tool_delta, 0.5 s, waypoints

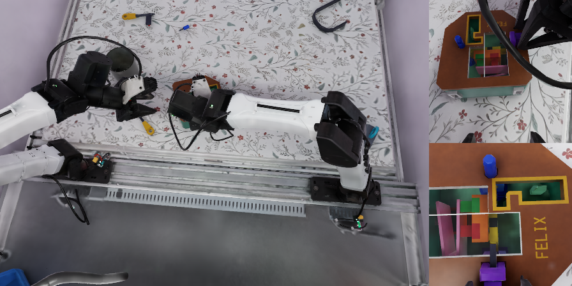R -26 771 344, -11 87 48, 97 -1 23, 35. L -175 721 347, 73 66 17, 19 3 -98, 41. Camera 854, 0 95 31, 100 -1 0

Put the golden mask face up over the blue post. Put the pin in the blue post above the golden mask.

R500505455501501501501 L535434514500501500499
